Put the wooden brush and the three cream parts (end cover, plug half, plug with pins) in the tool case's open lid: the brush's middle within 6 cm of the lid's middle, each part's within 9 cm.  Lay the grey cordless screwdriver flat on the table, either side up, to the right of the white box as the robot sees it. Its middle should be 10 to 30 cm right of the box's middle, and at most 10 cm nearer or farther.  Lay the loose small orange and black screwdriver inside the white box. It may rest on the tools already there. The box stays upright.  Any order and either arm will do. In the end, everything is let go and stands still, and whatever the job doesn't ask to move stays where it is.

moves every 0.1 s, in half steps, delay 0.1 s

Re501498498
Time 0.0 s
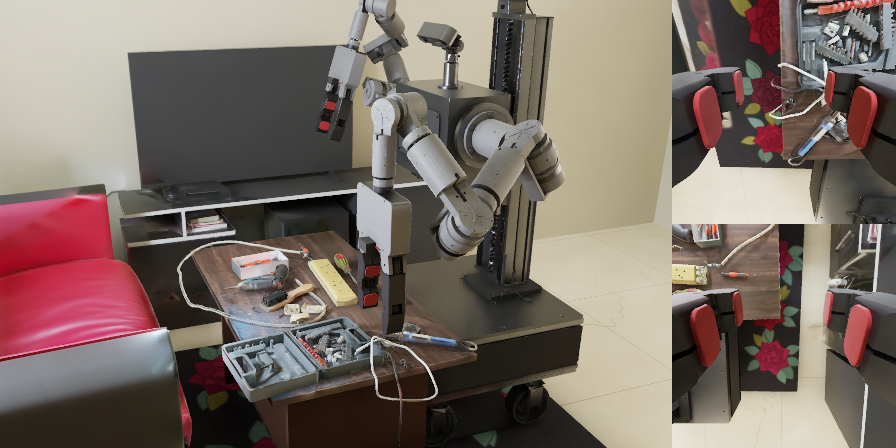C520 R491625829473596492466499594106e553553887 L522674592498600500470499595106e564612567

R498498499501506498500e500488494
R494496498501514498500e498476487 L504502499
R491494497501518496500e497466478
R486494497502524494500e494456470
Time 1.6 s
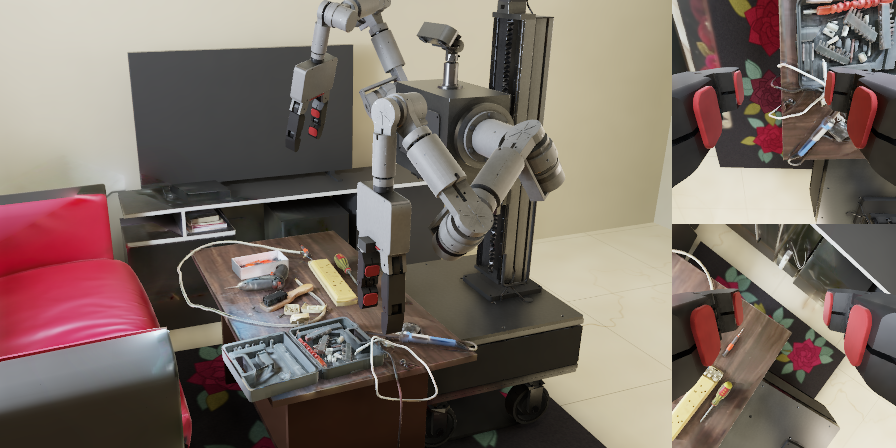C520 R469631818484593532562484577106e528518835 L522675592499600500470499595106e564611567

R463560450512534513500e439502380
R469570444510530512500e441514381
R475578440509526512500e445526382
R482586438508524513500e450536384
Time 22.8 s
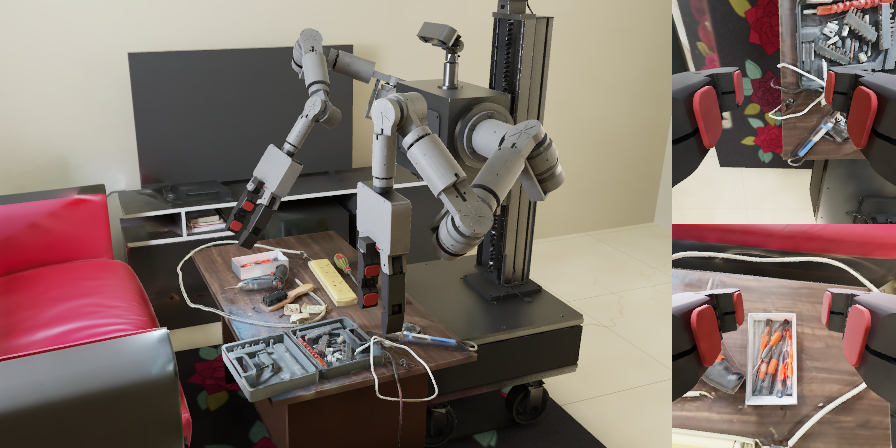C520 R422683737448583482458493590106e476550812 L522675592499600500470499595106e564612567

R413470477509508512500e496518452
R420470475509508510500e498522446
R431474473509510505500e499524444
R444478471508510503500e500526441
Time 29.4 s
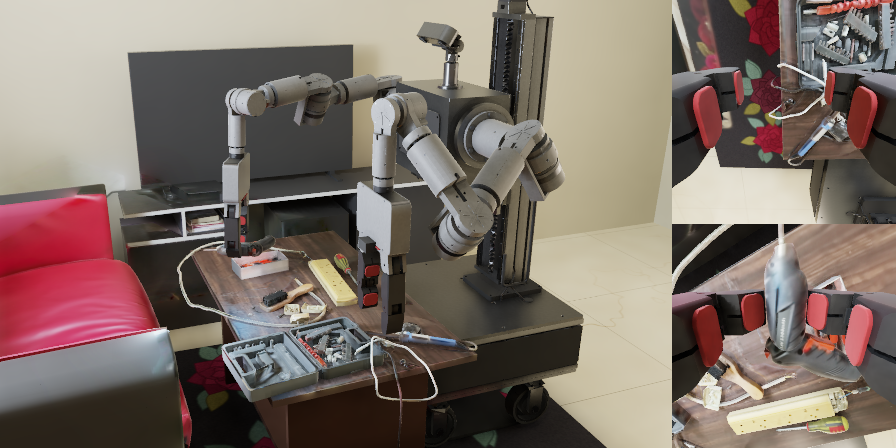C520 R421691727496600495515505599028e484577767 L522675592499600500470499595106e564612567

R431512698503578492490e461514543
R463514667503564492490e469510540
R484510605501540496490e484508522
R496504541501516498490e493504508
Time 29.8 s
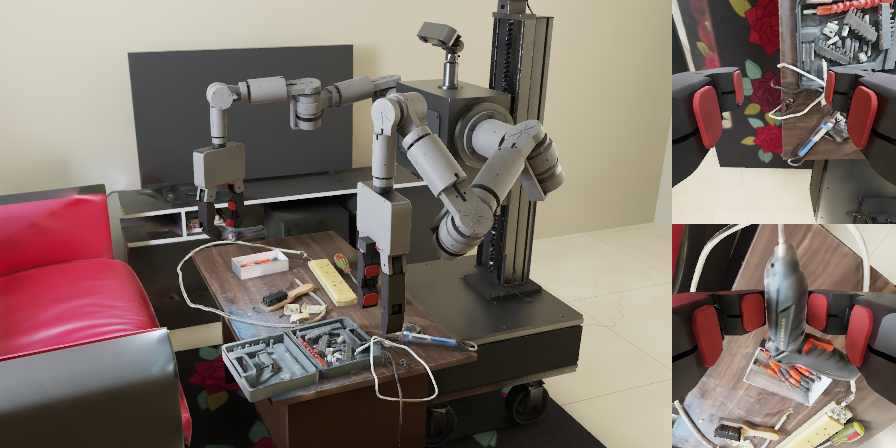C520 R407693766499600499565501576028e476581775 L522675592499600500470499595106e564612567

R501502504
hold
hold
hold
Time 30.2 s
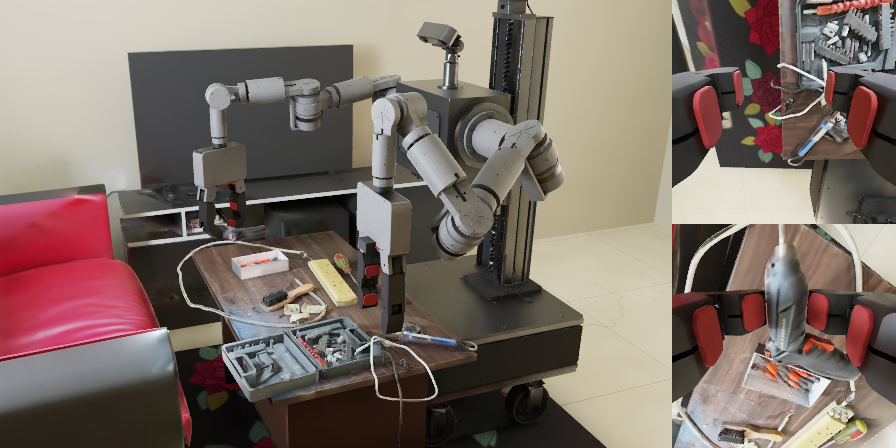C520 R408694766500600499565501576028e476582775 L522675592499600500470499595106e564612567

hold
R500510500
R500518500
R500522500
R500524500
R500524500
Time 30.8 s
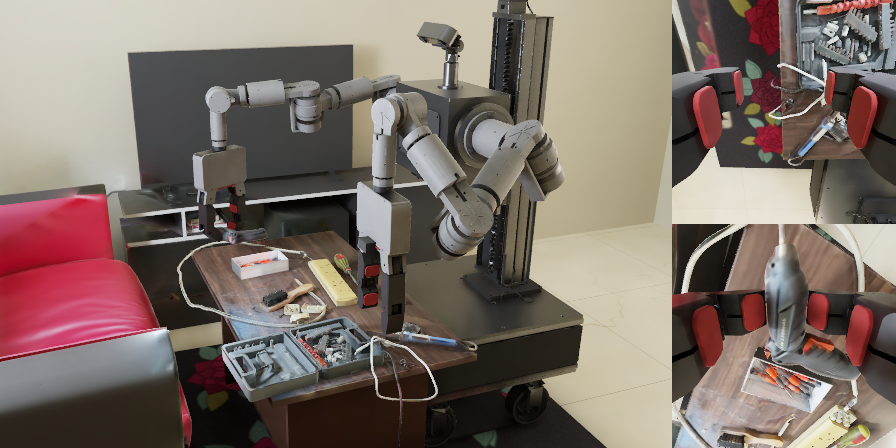C520 R408697767500600499565501576028e476584775 L522675592499600500470499595106e564612567

R502524501e499532496
R501524498e499536496
R503526491
R500524500
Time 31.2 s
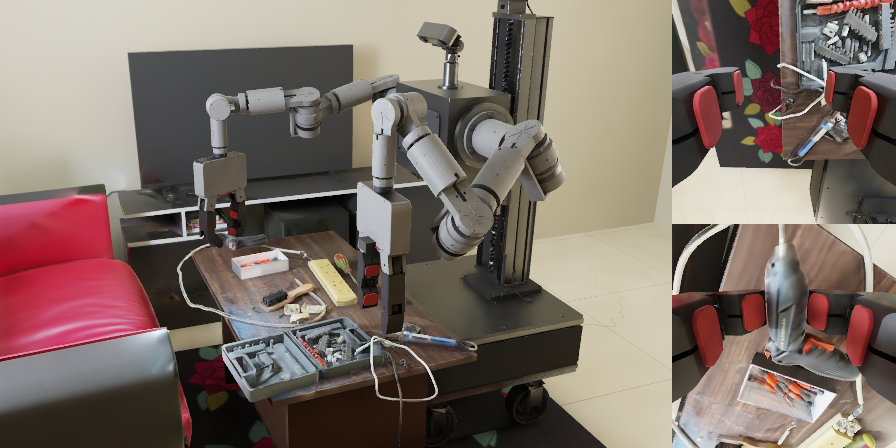C520 R408702766500600499565501576028e476589774 L522675592499600500470499595106e564612567

R500524500
R500524500
R500522500e499530502
R500518500e499528502
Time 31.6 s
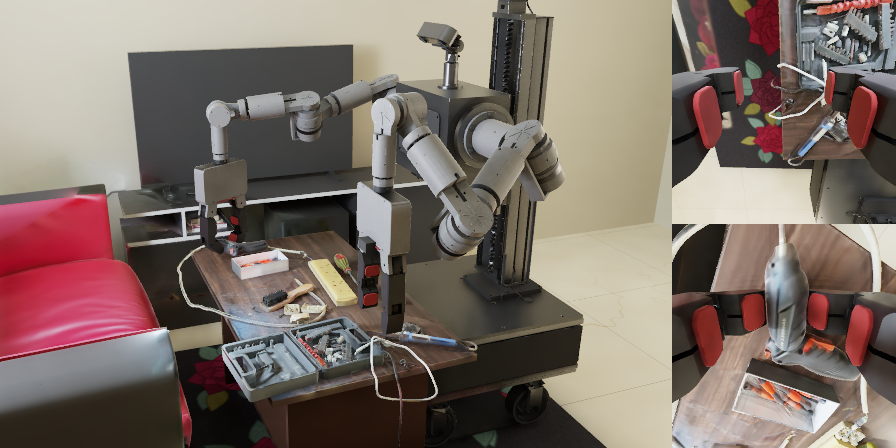C520 R408707766500600499565501576028e476592774 L522675592499600500470499595106e564612567

R505516493
R502510501
R500506500
R500500500500500500540
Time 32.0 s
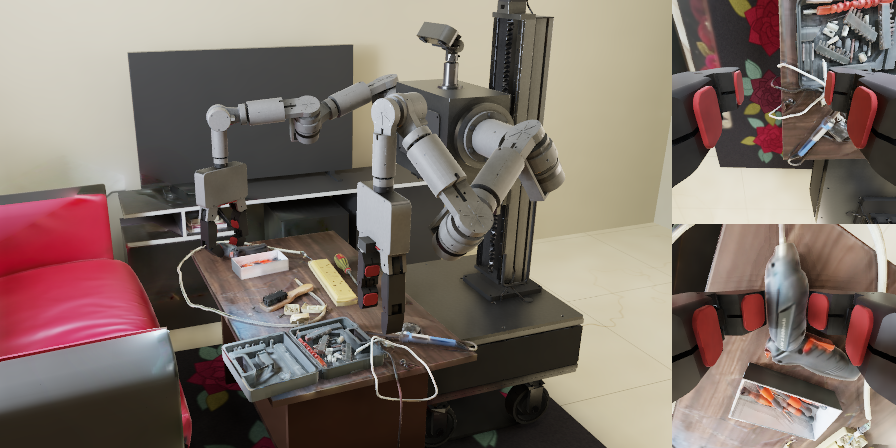C520 R408710767500600499565501576028e476595774 L522675592499600500470499595106e564612567

R500498500500500500540
R500496500500500500540
R500496500500500500505
R500494500
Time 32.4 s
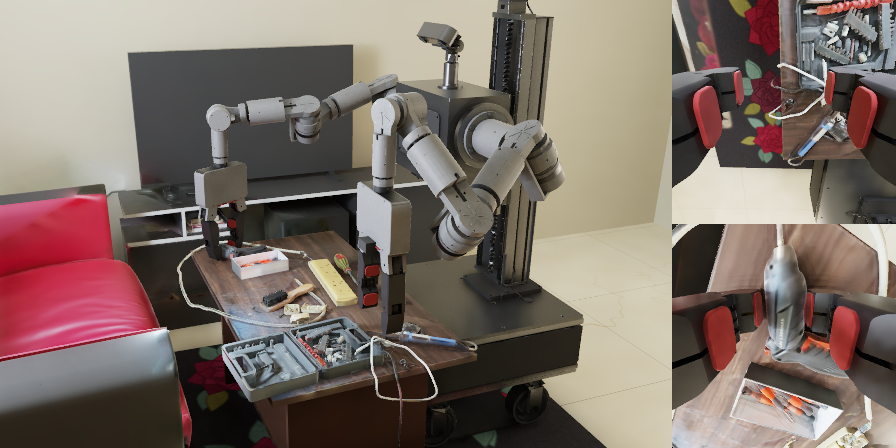C520 R408709766500600499565501576065e476595774 L522675592499600500470499595106e564612567

R500492500500500500508
R500486500500500500514
R500480500500500500508
R500464500500500500527
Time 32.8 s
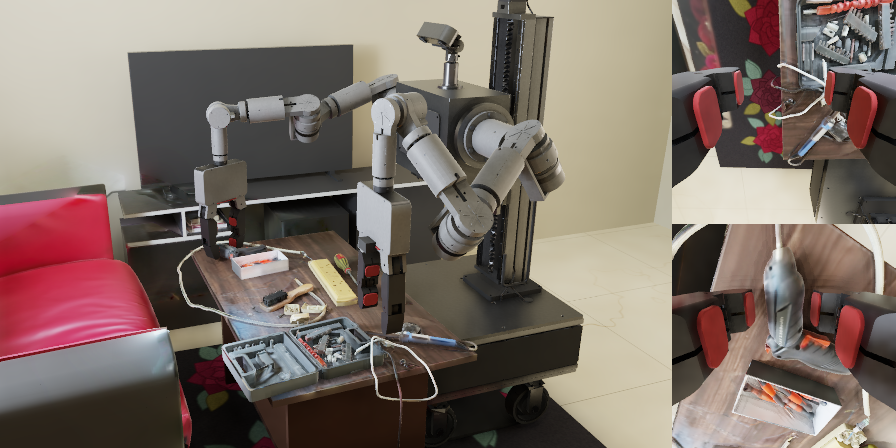C520 R408706766500600499566501576082e476593774 L522675592499600500470499595106e564612567

R500448500500500500526e498480506
R500430500500500500508
R500418500
R498450499
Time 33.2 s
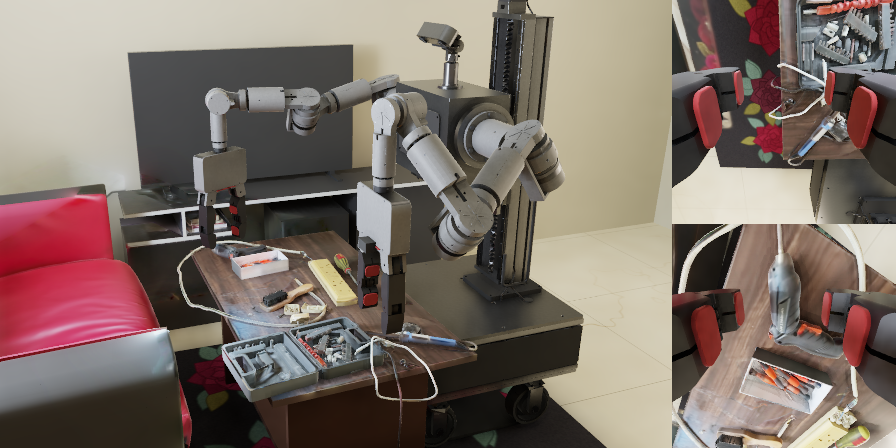C520 R408693766500600499565501576106e476588775 L522675592499600500470499595106e564612567

R498486499
hold
hold
hold
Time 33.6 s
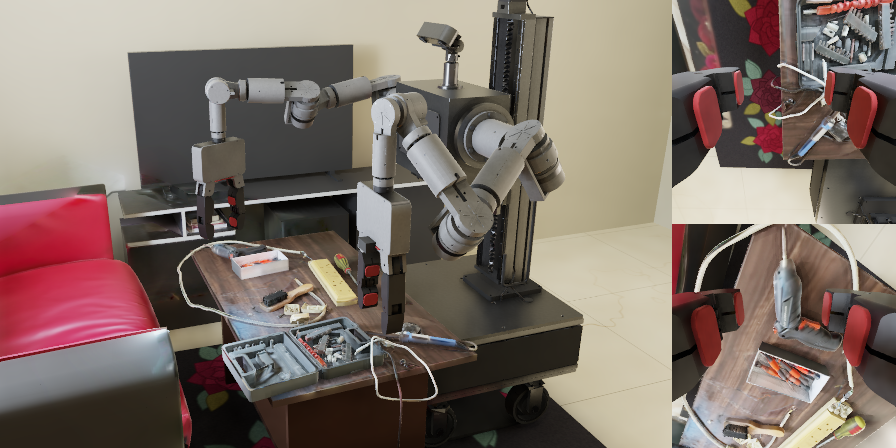C520 R407690766499600499565502576106e475584776 L522675592499600500470499595106e564612567

Re501502498
R500500494500502500500e501500496
R499498485499506502500e504498495
R497496478497508501500e505496493
R498498471497510501500e503494497
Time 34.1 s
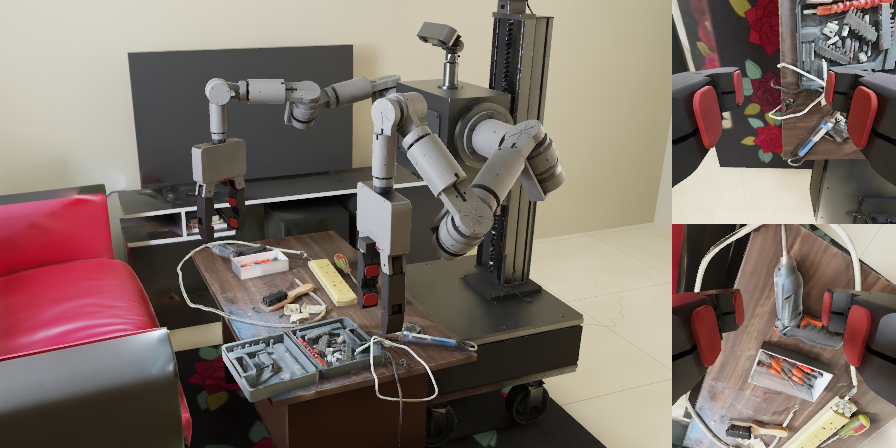C520 R408690764499600499567502574106e476584776 L522675592499600500470499595106e564612567

R499496461497512503500e507492492
R499494457497516503500e509492488
R501494449497518503500e506488494
R501494443495518502500e506488494
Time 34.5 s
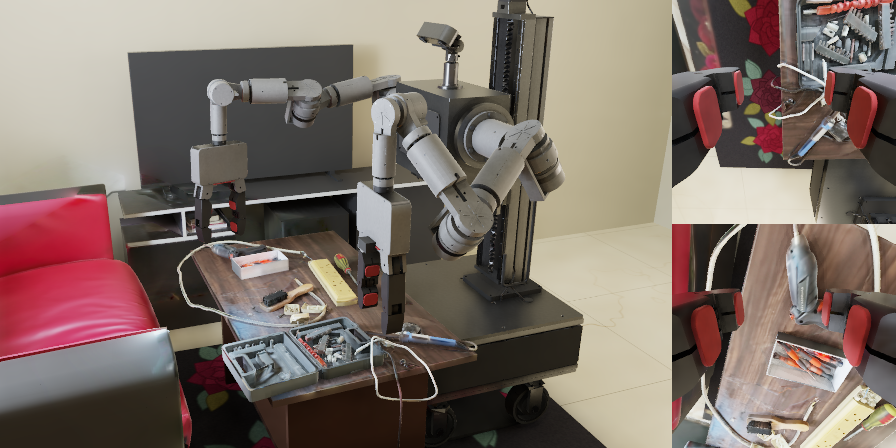C520 R407690756497600497575504566106e477583774 L522675592499600500470499595106e564612567

R501494443495520502500e506486496
R509494433493524502500e509486493
R509492433495526502500e512486490
R514492431493526502500e508484495
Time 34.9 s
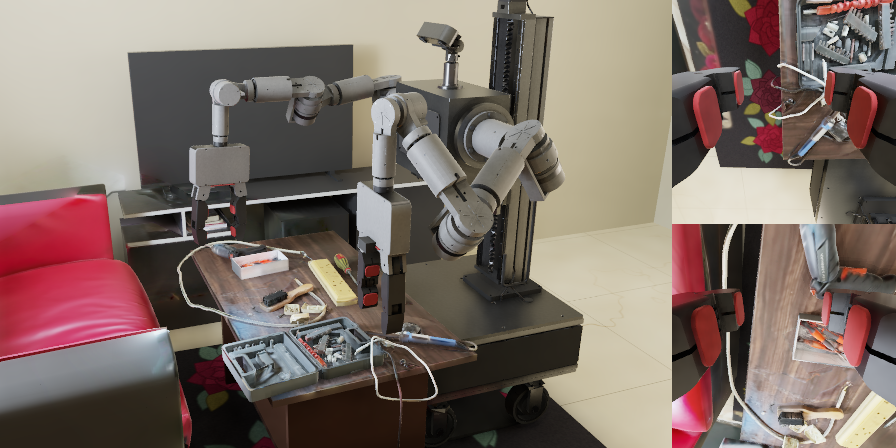C520 R408688744495600494585508552106e479580772 L522675592499600500470499595106e564612567

R516492427493526502500e508484496
R520494426494528500500e505480504
R525494426492530499500e504480508
R528494429492532499500e507482505
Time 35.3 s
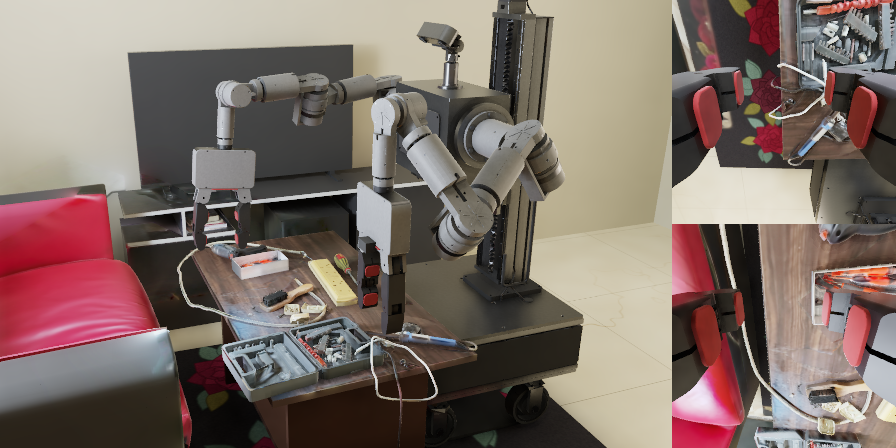C520 R413687726492599489595511530106e483577767 L522675592499600500470499595106e564612567

R533496431492530497500e502478511
R538498431491530497500e494472523
R542498432492532497500e492466527
R545500433493534495500e488458532
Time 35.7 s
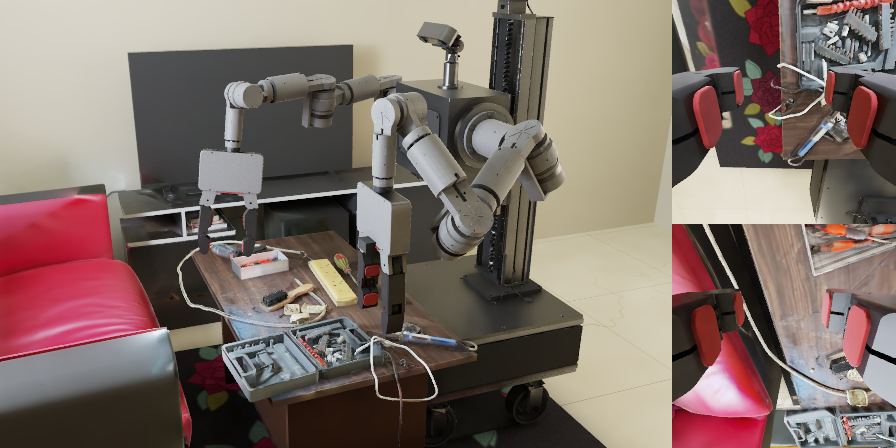C520 R420686711492599486599509506106e487574764 L522675592499600500470499595106e564612567

R548500439491534495500e490454535
R552510457492536493500e514464507
R550506454494534494500e530478481
R555504448492534493500e524484485
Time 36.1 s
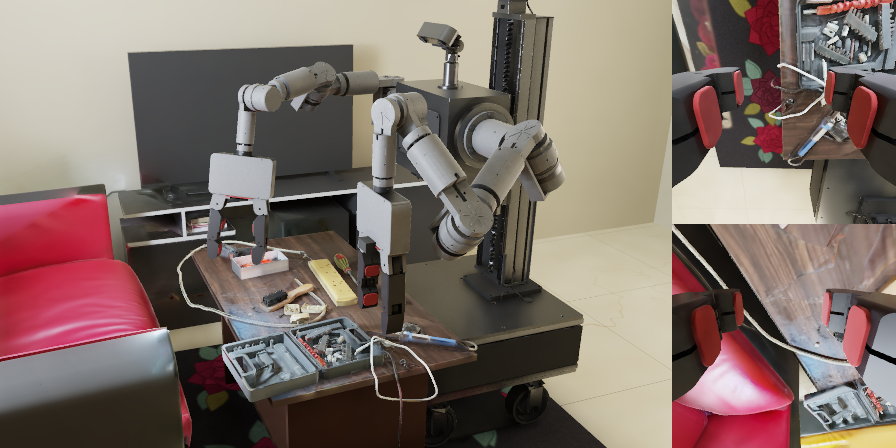C520 R431687699492598483598505480106e488569766 L522675592499600500470499595106e564612567

R554508458494532494500e518482492
R550506463495530492500e516486491
R550508467495530492500e516490491
R549510471496530492500e515486493
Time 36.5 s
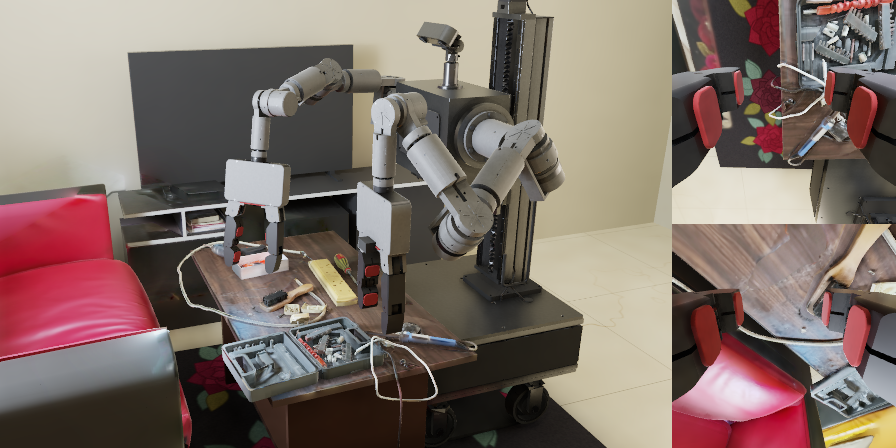C520 R440688692493598480592499460106e491566764 L522675592499600500470499595106e564612567

R546508474496528492500e513490492
R544510480496526492500e515488495
R542510483498524493500e513490494
R536508488498522495500e512492496
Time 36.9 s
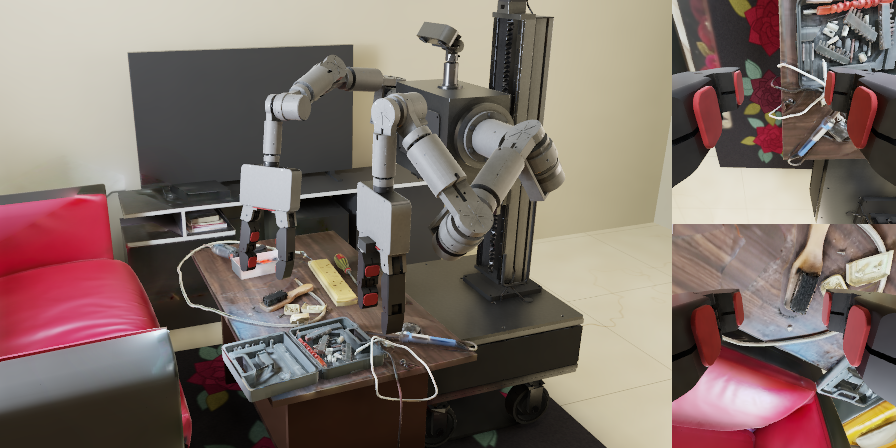C520 R450690687494598480581493442106e494564763 L522675592499600500470499595106e564612567

R531508490499520496500e511490498
R527508491499516496500e508496495
R523510495499514496500e508494496
R520506497499512496500e507494498
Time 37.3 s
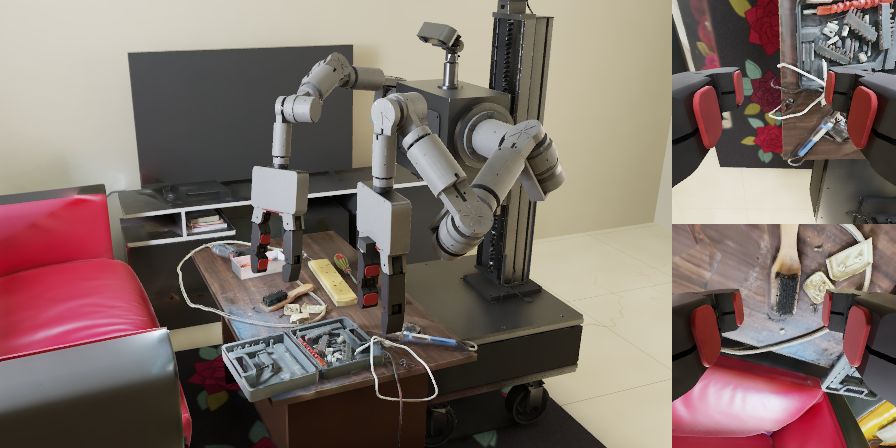C520 R456690684494598479573490432106e497562762 L522675592499600500470499595106e564612567

R513504498499508497500e504494499
R506504500e502496501
Re500500500
hold
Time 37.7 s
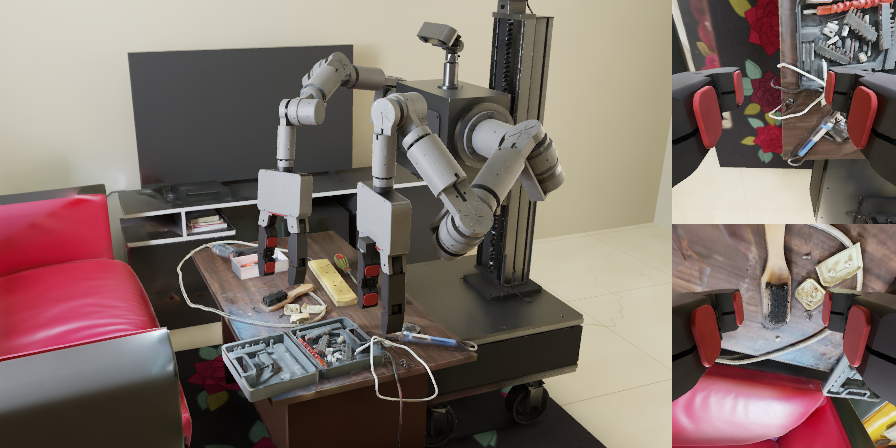C520 R460692683496598479569488429106e497562762 L522675592499600500470499595106e564612567

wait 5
R495508496500502500500
R488518491
R491514495
R493514495503502499492
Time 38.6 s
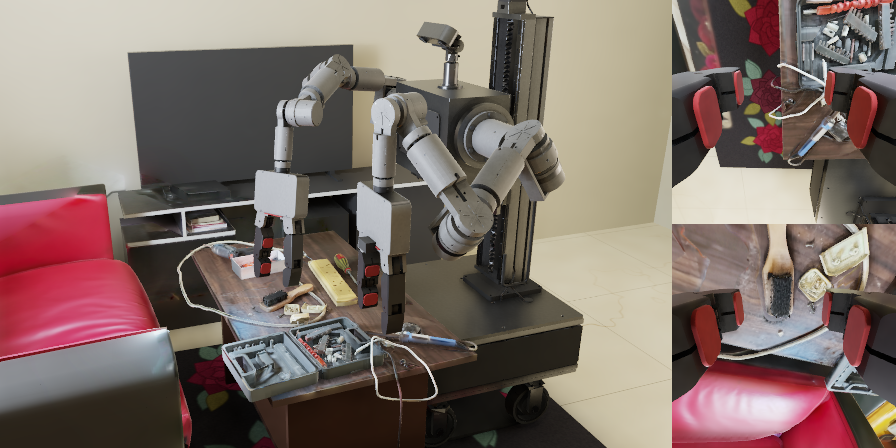C520 R457693682494598479568488428106e497564761 L522675592499600500470499595106e564612567

R490520492503502499492
R488526493
R487524495500500500493
R489522494500502500489
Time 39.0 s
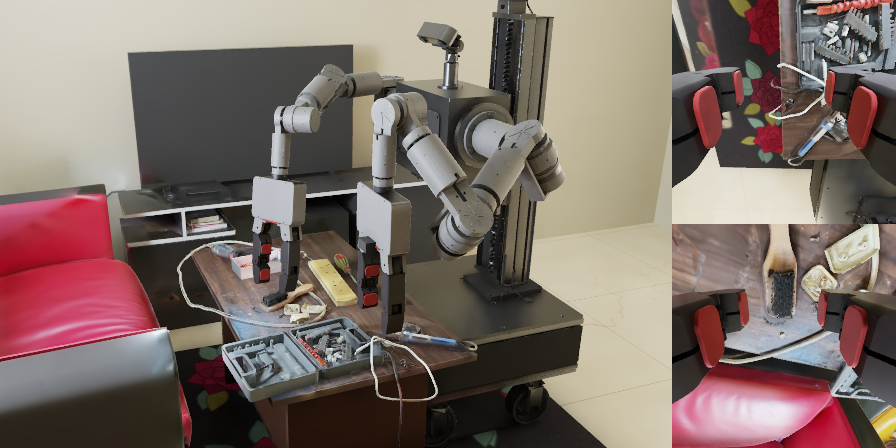C520 R455698681494598480568489427084e493572760 L522675592499600500470499595106e564612567

R491522495
R493524495500500500493
R492524497500500500494
R496520499500500500507
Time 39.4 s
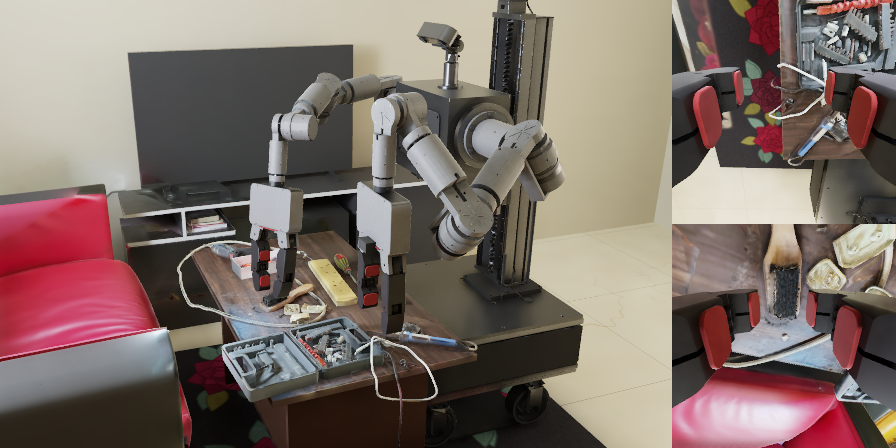C520 R453702680494598480567489427074e491576760 L522675592499600500470499595106e564612567

R500520500500500500492
R500516500
R500512500500500500490
R500510500502500501471
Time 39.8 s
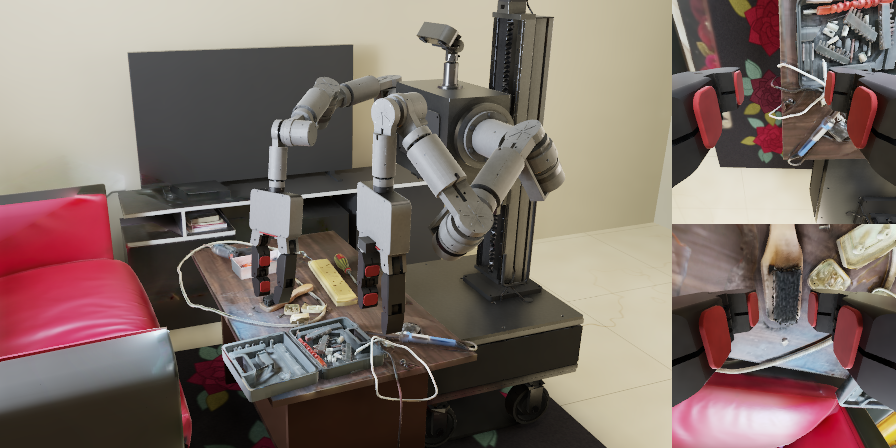C520 R453705679495598479567488427061e490579760 L522675592499600500470499595106e564612567

R500508500500500500488
R498504499500500500466
R500504500500500500460
R500504500500500500480
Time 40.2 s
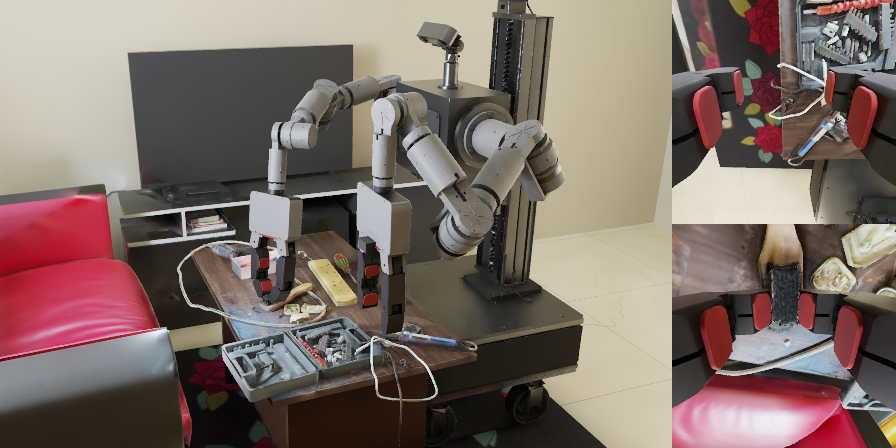C520 R453707680494598480567489426021e489581761 L522675592499600500470499595106e564612567

R500502500500500500494
hold
hold
R500488500
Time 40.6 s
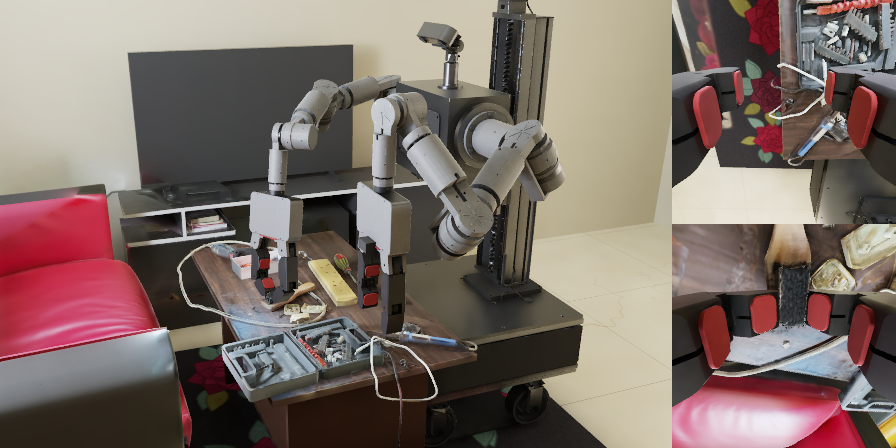C520 R453707679494598480567489426006e489581761 L522675592499600500470499595106e564612567

R500478500
R498458499
R500440500
R500436500
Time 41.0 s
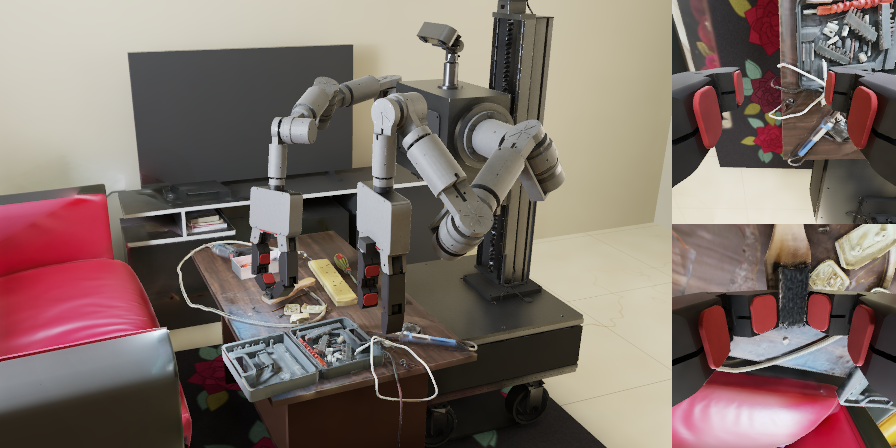C520 R453702680495598480566489426006e489578761 L522675592499600500470499595106e564612567

R500440500
R500440500
R500442500
R500466500
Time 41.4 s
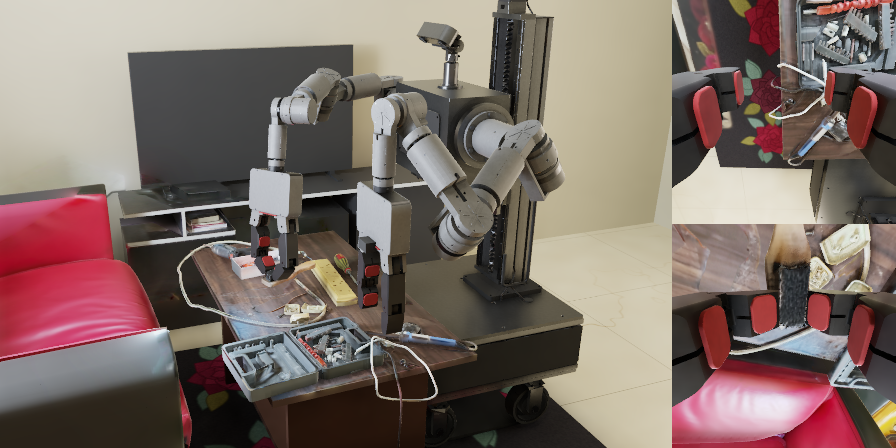C520 R454687680495598479567488426006e490572762 L522675592499600500470499595106e564612567

R497492501
hold
hold
hold
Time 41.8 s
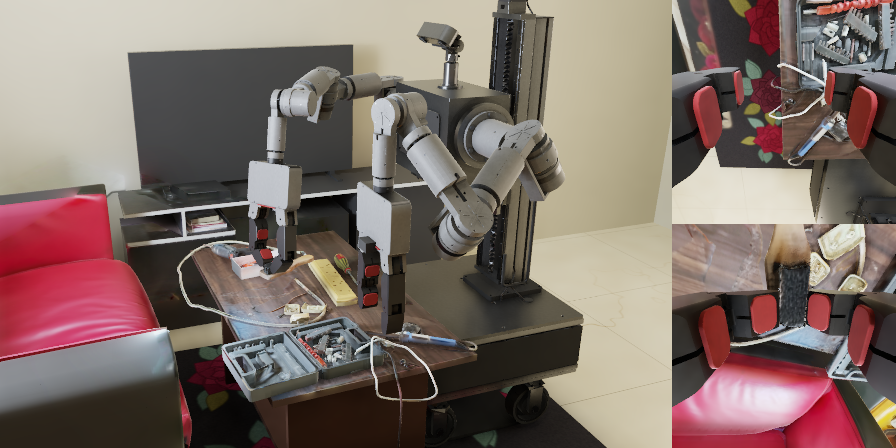C520 R452685679494598479567489426006e490571763 L522675592499600500470499595106e564612567

hold
Re505492498
Re507492498
Re507492498
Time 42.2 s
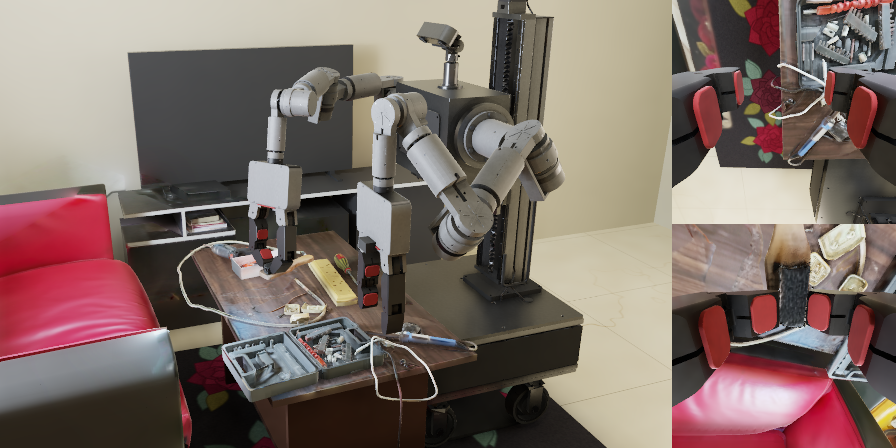C520 R452685680494598479567489426006e490571763 L522675592499600500470499595106e564612567

R500500500500498500497e500502500
R498502499501490503497e497502501
R498504499501480504497e497502501
R497504501501472504497e497500501
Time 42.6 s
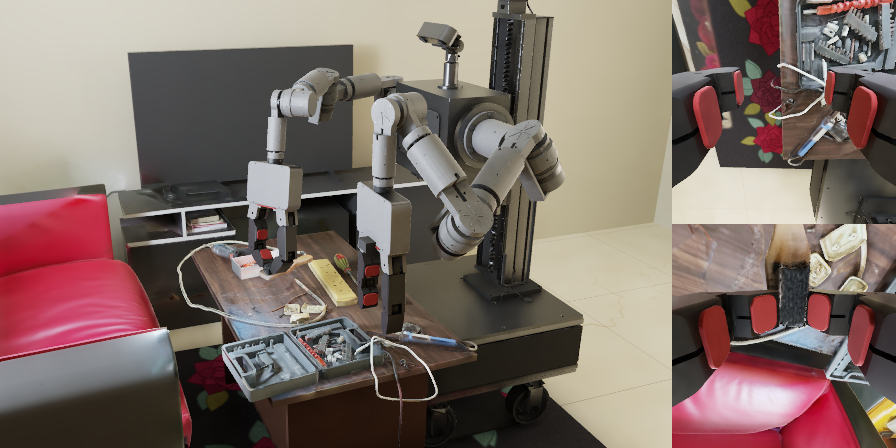C520 R453686679494598479570490430006e489571763 L522675592499600500470499595106e564612567

R497506501502466507497e497502501
R496508501503460510497e497504501
R496508501503454510497e497504501
R496508501501452509497e495504502
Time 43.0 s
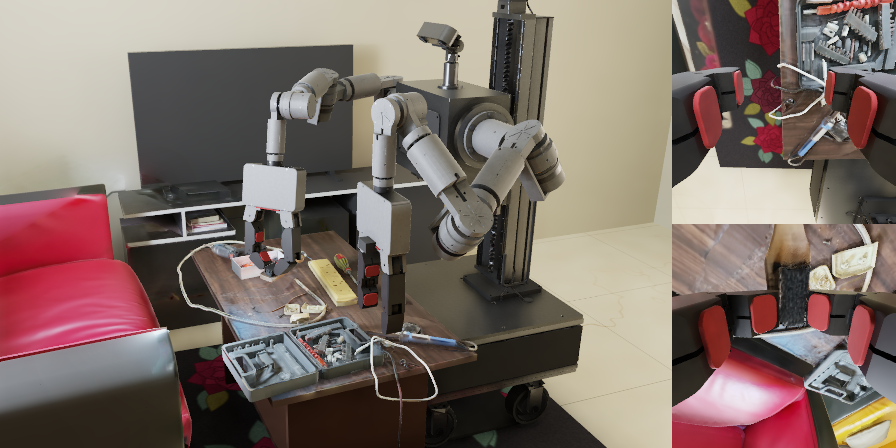C520 R452687680494598480587495451006e489572763 L522675592499600500470499595106e564612567

R496508501501452509497e494502504
R493508502503452510497e495504502
R496508501503454510497e497504503
R493506502500458511497e496498505
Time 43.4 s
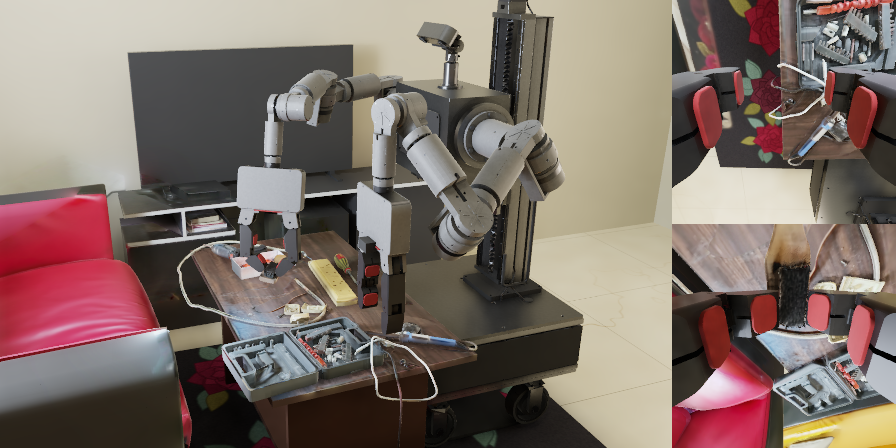C520 R451689680495598479599503489006e488573764 L522675592499600500470499595106e564612567

R497506501501464509497e495496507
R495504502502470507497e497504501
R496504501501478504497e498504499
R498502499501486503497e500502500
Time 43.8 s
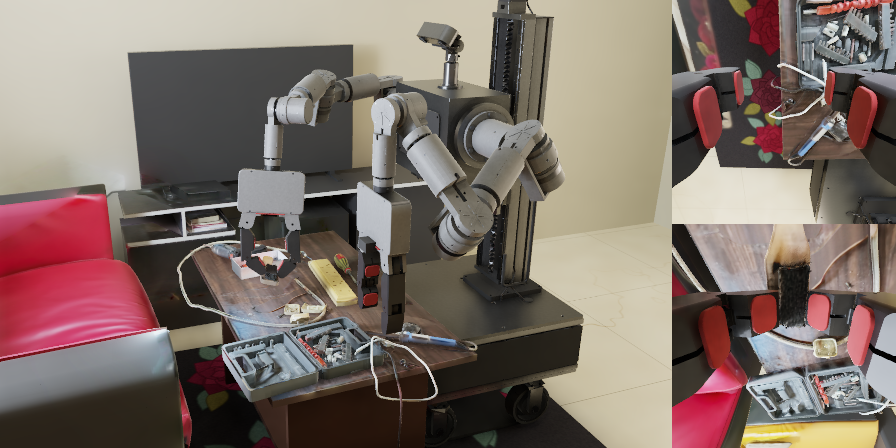C520 R451691680495598479599507511006e487573764 L522675592499600500470499595106e564612567

Re500502500
hold
hold
hold
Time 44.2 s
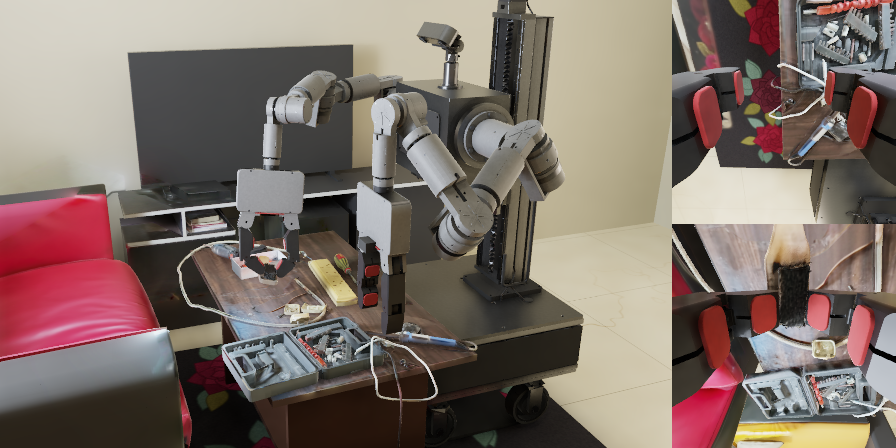C520 R450690680495598479599509515006e487574764 L522675592499600500470499595106e564612567

hold
R502512501
R502524501
R500526500
R498526499
R500526500e510500491
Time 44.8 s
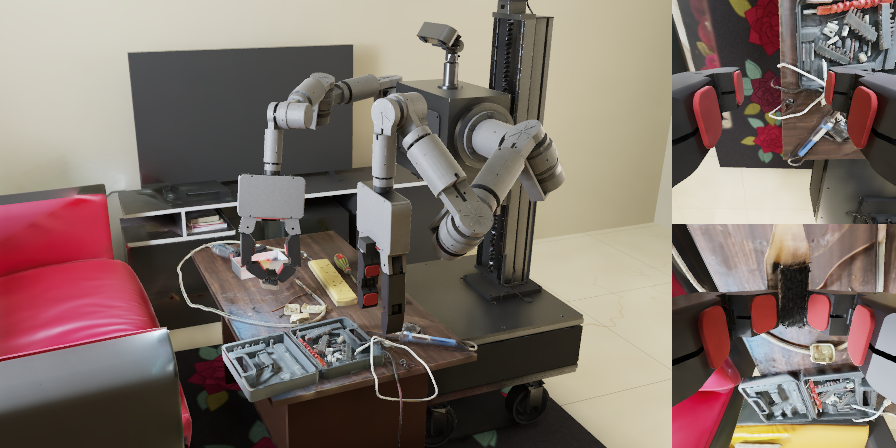C520 R451695680495598479598508515006e487576764 L522675592499600500470499595106e564612567

R500526500e512498490
R501524498
R501526498
R498526499
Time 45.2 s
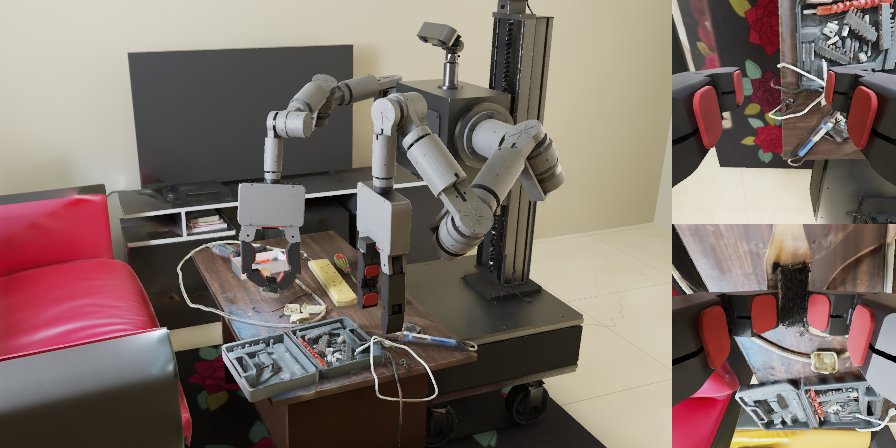C520 R451700680495598479599508515006e488577762 L522675592499600500470499595106e564612567

R500528500
R500520500
R500512500e506500494
R500508500e508498495
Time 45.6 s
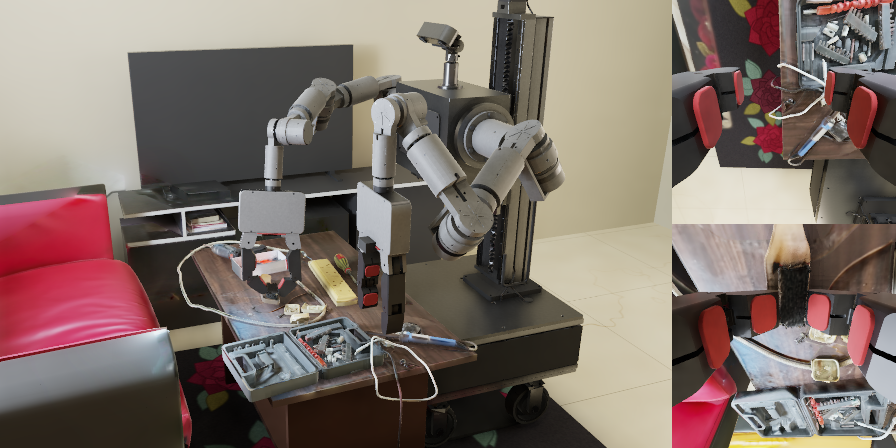C520 R451705680495598479599508515006e488580762 L522675592499600500470499595106e564612567

R501506498
R500502500500500500540
R500498500500500500540
R498496499500500500540
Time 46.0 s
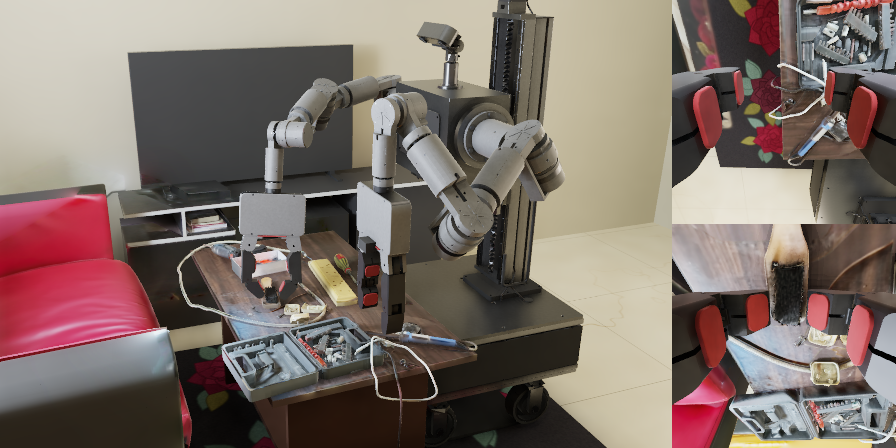C520 R452706680496598479599507515034e488580761 L522675592499600500470499595106e564612567

R500494500500500500522
R500494500500500500514
R500494500
R500488500500500500508
